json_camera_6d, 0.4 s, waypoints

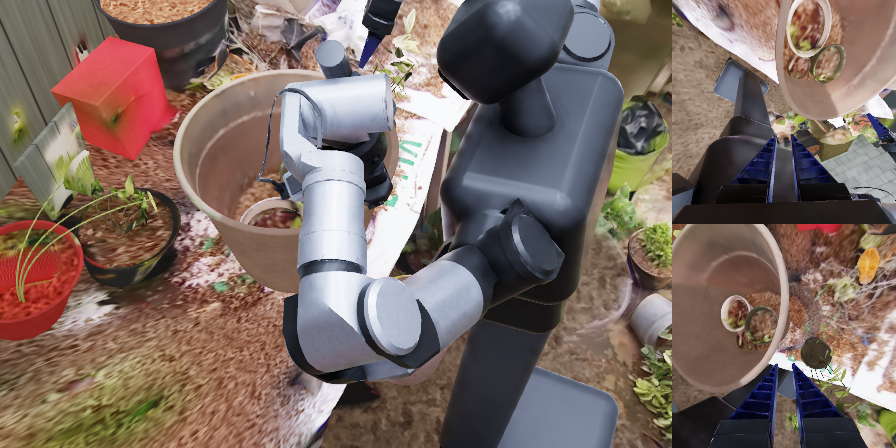R 49 -306 1404, -39 72 57, 10 -58 81, 22. L 56 -61 1126, 16 27 95, -33 -89 31, 23. Camera 1269, -1 -60 -80
{"right": {"position": [0.049, -0.306, 1.404], "rotation": [-0.914, -0.375, -0.157, 0.099, -0.580, 0.808], "gripper": 0.022}, "left": {"position": [0.056, -0.061, 1.126], "rotation": [-0.930, 0.364, 0.047, -0.332, -0.890, 0.312], "gripper": 0.023}}

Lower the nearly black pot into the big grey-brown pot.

{"right": {"position": [0.049, -0.306, 1.404], "rotation": [-0.914, -0.375, -0.157, 0.099, -0.581, 0.808], "gripper": 0.022}, "left": {"position": [0.067, -0.053, 1.100], "rotation": [-0.920, 0.392, 0.002, -0.368, -0.865, 0.341], "gripper": 0.022}}
